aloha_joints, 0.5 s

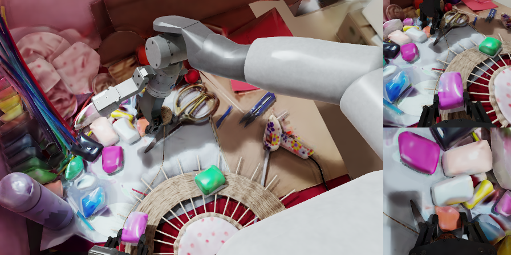R joints 75 1 -106 -41 35 21 56, 489 63 15, -5 34 -94, 99 16 0, 36. L joints 66 34 -7 -131 -19 4 -16, 237 168 61, 71 -52 -48, -56 -83 7, 38. Camera 116 85 832, 36 -14 -92, -36 -93 0
[1.145, 0.591, -0.127, -2.293, -0.323, 0.063, -0.283, 0.53, 1.314, 0.013, -1.854, -0.717, 0.606, 0.359, 0.971, 0.49]

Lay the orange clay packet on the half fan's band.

[1.142, 0.631, -0.105, -2.158, -0.290, -0.098, -0.371, 0.25, 1.326, 0.022, -1.850, -0.740, 0.609, 0.374, 0.972, 0.19]
